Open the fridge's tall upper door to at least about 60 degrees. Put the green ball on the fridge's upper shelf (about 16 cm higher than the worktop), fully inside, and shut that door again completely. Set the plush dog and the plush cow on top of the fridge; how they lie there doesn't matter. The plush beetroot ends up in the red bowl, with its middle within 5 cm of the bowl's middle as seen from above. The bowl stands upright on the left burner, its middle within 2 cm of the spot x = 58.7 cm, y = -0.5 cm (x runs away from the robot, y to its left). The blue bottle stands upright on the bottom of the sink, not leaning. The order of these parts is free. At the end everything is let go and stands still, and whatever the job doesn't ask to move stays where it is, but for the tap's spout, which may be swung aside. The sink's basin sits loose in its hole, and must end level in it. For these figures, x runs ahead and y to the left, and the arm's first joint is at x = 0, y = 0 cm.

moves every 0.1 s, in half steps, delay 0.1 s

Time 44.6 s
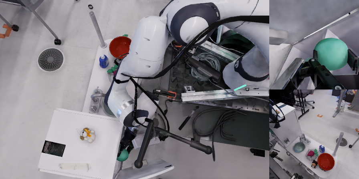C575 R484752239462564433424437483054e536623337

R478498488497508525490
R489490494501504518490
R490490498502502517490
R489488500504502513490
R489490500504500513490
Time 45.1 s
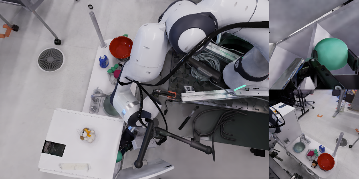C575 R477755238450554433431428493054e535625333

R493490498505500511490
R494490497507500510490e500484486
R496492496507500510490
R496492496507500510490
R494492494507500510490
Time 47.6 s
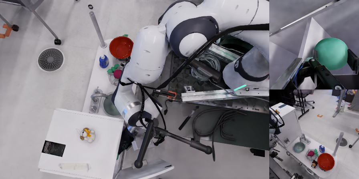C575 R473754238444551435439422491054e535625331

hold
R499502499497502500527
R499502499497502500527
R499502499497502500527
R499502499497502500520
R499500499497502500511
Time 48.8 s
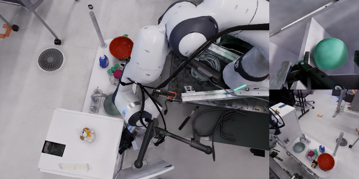C575 R473755238443551435438422493081e535625332

hold
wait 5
R517494500502496493500
R535490502500494486500
R549486503503492477500
R561482506505490470500
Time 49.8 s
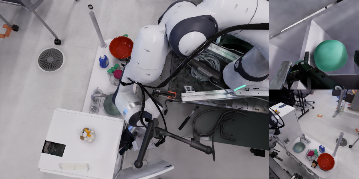C575 R475754238444551435436423493081e535625332

R562476510509486466492
R560470514511484465492e509442492
R560464523515480466480e510438496
R561462533518478469486
R568464548520472475473
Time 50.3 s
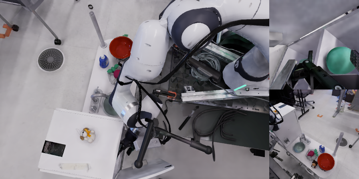C575 R485752238460563433424437486065e536621335

R572470564522470479483
R570480582522466488466
R566490595521464496474
R549494578516472499484e514482556
R542494576513472505478
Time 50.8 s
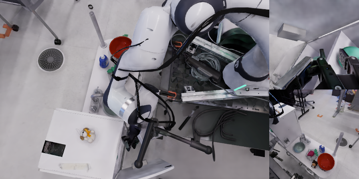C575 R496748248478573435424446465027e538617342

R539492573511470509485
R538482574511468514479
R534472579507468519488
R532456571504470521491
R535442563502470523500e547470590
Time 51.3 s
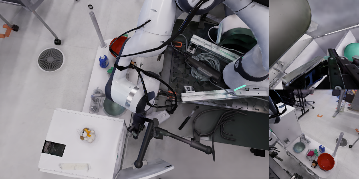C575 R501746260483574435435442451001e542616355

R539434546502474520500e546462575
R542430532502476517500
R552426517502478514500
R558422508502478514500e540434528
R571432496501478513500
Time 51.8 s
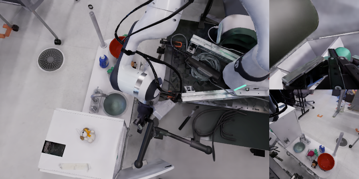C575 R506733265483569429448433447000e549613370

R580440488501478510500
R567458489501482510500
R565470485500484508500e516420471
R564478483497486508500
R571482476496486507500
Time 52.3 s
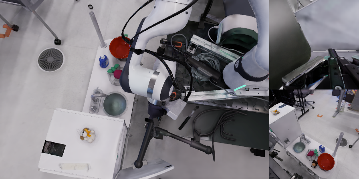C575 R518724259488564424456428446000e553606372

R577486468493488507500
R556496480497490506500e501442458
R553500474494490506500
R552498467493490507500
R540500475496492507500e494460456
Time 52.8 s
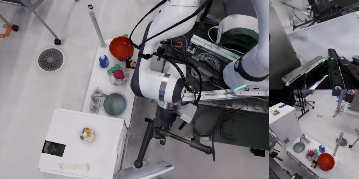C575 R530720251492557418459423451000e553602369

R546500467493492507500e491468456
R548498460488494508500
R536498468491494508500
R539496463487494510500
R538494456483496511500
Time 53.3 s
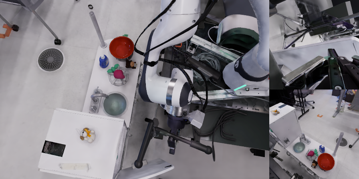C575 R539718242493548412463417458000e551602366

R529498464486498508500
R525500460486498508500e481512474
R519500457486498508500e479516473
R515500455484498510500
R512504466490498507500
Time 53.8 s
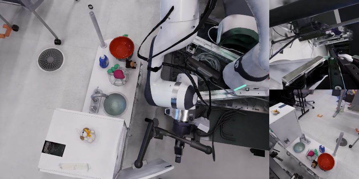C575 R544715234492536407467411468000e549604364

R505506470491498505500
R498508474494498506500
R492508477496498507500
R492510477496498507500
R492512477497498506500
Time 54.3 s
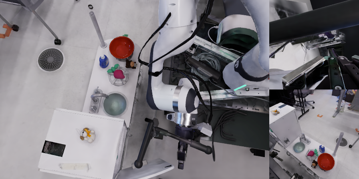C575 R545713228492530405469409474000e547608363

R493512479497498506500e484506471
R495514477497498506500
R496514482497498506500
R496516487500496506500
R496516493
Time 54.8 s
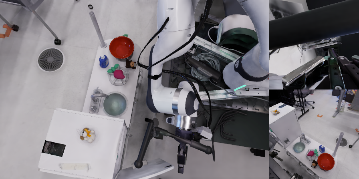C575 R545712225491526404470407478000e545609361

R496518498
R496516498
R497516500
R499514499
R500510497
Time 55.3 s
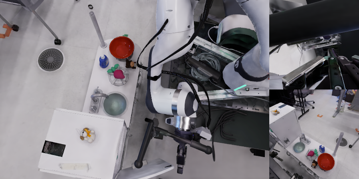C575 R545713224492526404471407477000e545610360

R500504497
hold
hold
R500498503
R498498504
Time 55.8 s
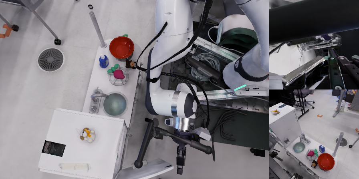C575 R544714224492527404472407476000e544610359

R498498504
R500498503
R500498503
R500498503
R500498503
R500498503
R500498503
R500498503
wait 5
R490498504500502503500
R477500505500504506500
R468508533510508504500
R465520559520512503500
R461526573527514502500
R461528578532516502500e527422485
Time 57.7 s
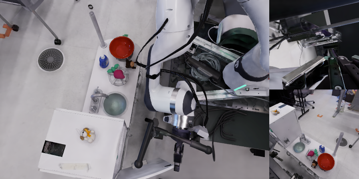C575 R541715227489529405472407475000e546607360

R457528577535516502500e526416475
R456526573535514502500
R455522568537514504500
R455522568537514504500
R450522570535516505500
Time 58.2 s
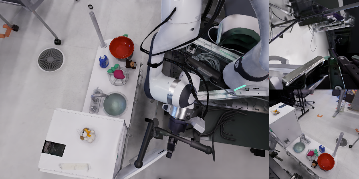C575 R534718240478544413468412464000e550597358

R447520569534516504500
R443518568530518502500e522434448
R438518568527518499500e522444451
R435518565521518496500
R431514558516520493500
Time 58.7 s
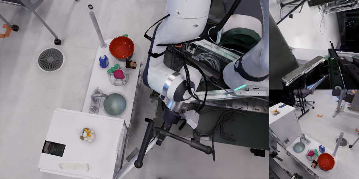C575 R524721253466555424465417456000e554587354

R425510552510518490500
R424508548506516486500
R425498544505512487500
R425488541503506489500e507498513
R427474536504500493500e510494513
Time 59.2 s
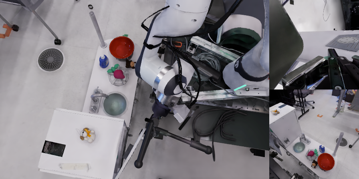C575 R510721262460558430459420457000e556584354

R429464532506494494500
R437466524507492496500
R446474519509494497500
R457484513509494497500e500502503
R467492509507496496500
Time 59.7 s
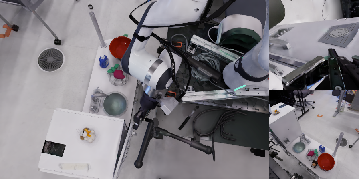C575 R499715268461559429460420455000e559583357

R476496506506496494500
R477500505507496496500
R476502506507498496500
R474504508507498496500
R473506506507498496500
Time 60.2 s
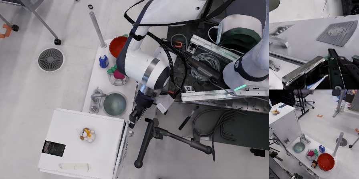C575 R495714269463560429462421453000e559583357

R479506504506498494500
R482508501503500494500
R484508501503500494500
R486510500e489518505
R486510500e489518505
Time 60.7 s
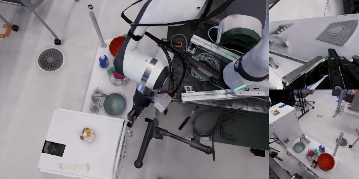C575 R494714270464561429463421451000e559583357

R486510500
R489510500
R490508498
R489506500
R490502501
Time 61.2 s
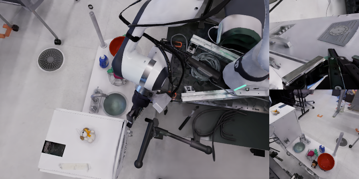C575 R493715269466563430461423450000e558584358

R490500501
R491498503
R490496504
R490496504
R490496504
R504490530500502503500
R516482554499504501500
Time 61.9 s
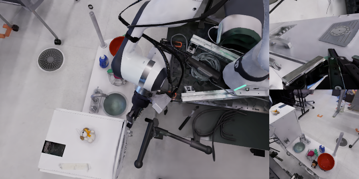C575 R493715269466563430461423450000e558585359

R512482585496508501514
R510482609496512501512
R503482622494514500508e566456537
R498480593496512501500e553456518
R510480577494510497518
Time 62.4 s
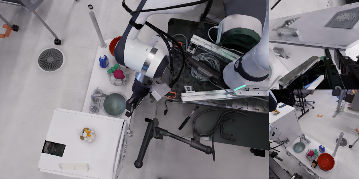C575 R491715284462562431457422453012e563585366

R521486566495510491519
R521488571493512487516
R523488556495508491506
R520490561495510489520
R518492566493512484520e530452474
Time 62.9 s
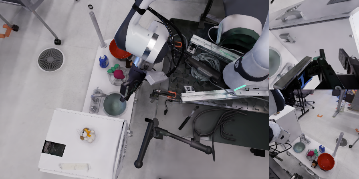C575 R487715299458563434449424460031e568583371

R514494575492516480520e528452471
R516492557493512484513
R510490560495514483523
R504490562495516480519
R497492572494518476515
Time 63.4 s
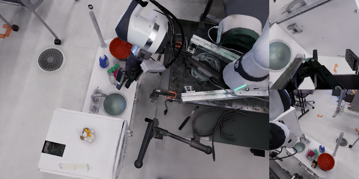C575 R485716313458566438438429467059e570581371

R493496576492520474506
R491498578494522473500
R493500568494520473500
R490502565494520473500
R489504563494520470500
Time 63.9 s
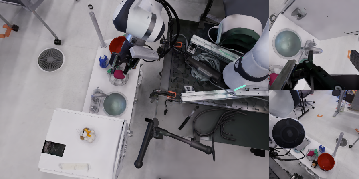C575 R479718331458571444423439480070e570580370

R490504559492520472500
R490506559494520470500
R489508561494520470500
R490510554492518472500
R487516553492520472500
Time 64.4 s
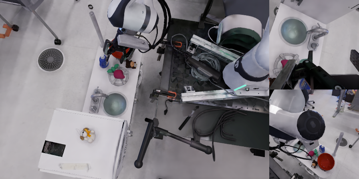C575 R473722347462578451412453493070e566582367

R486524555494522470500
R486530549494520470500
R485540548494520470500
R482548548492520469500
R481550546492520472500
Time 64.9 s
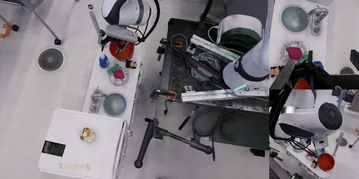C575 R467726361467585458406467507070e561585364

R479558548494520470500
R478564546494522470500
R478568546494522470500
R487552527492514477500
R488558522493512479500
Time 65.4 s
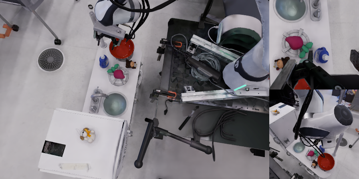C575 R460736373473590465405480522070e553595362

R488566522495514477500
R487576529495516474500
R492562518493510479500
R491568514493508481500
R496568510495508483500
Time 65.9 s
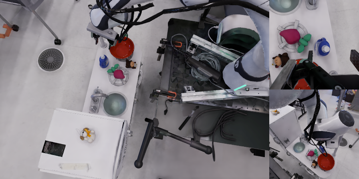C575 R455747379478592469406488532070e546607361

R497566508495508483500
R500562506493506484500
R501550501492504486500
R504542499493502487500
R509532497492500488500
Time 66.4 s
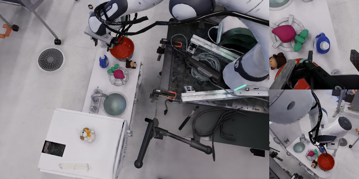C575 R452758382480594471408492538070e543619360

R511526495493500490500
R513522493492500488500
R514520492492498488500
R514520492492498488500
R516520490493498490500
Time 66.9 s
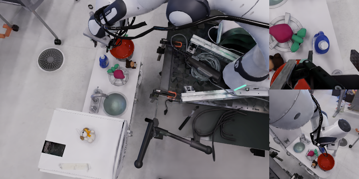C575 R451763383481594472408493540070e542625360

R517516492493498490500
R520510492492498491500
R520504492492498491500
R521500491492498491500
R521500491492498491500
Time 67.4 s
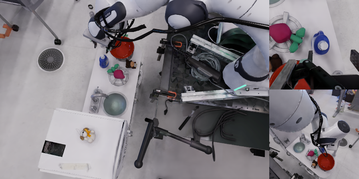C575 R450765383481594472409494540070e541627359

R521500491492498491500
R520498492492498491500
R516498490494498494500
R509498492
R504498493
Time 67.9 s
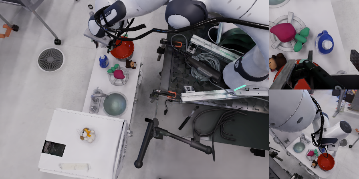C575 R452765382484594469408498539070e541627360

R503498494
R502498496
hold
hold
hold
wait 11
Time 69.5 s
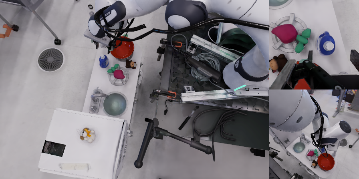C575 R453765381485594469408499539070e541627359

hold
hold
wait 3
R493524496
R489548491
R483576485501502499500
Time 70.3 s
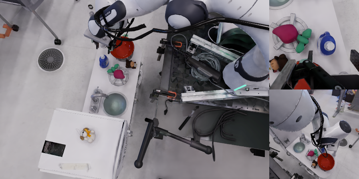C575 R453765381485594469408499539070e541628359

R479596484
R472604488
R472582497
R470572504
R470562506
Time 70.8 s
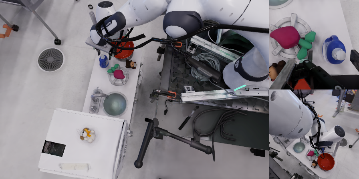C575 R453777376487594468408501539070e540637357

R472556508
R476554506
R479546507
R481540507
R483536505
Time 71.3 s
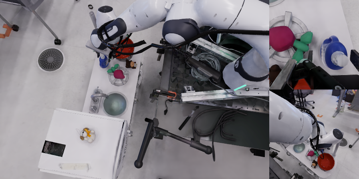C575 R451784376486594469408500540070e541646357

R484536504
R486536502503502500500
R489538503
R491532503
R491526505
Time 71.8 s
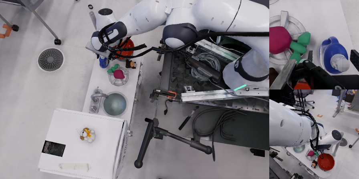C575 R450787376485594469409499540070e542650356

R491522505
R491518508501502499460
R493516507501502499460
R494516506501500499460
R493512507501500499460
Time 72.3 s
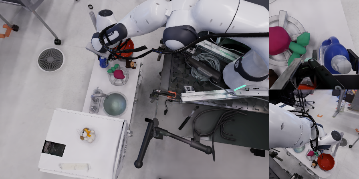C575 R450789376485594470409499541052e542653355

R487504507501498501460
R487502507501498501460
R489500505503500503460
R489502505503500503460
R489500505
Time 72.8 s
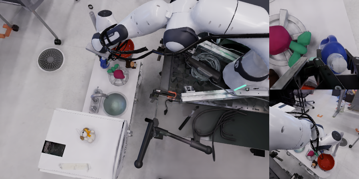C575 R451790376487594469409501541042e543654355

R489502505
R489502505
R489502505
R489500505
R489500505
R489502505
R489502505
R489502505
R489500505
R489500505
R489500505
R489470505
R489438505
R496398493501502504490
R503358480501506504490
R519358457500508503490
R538370433497510503490
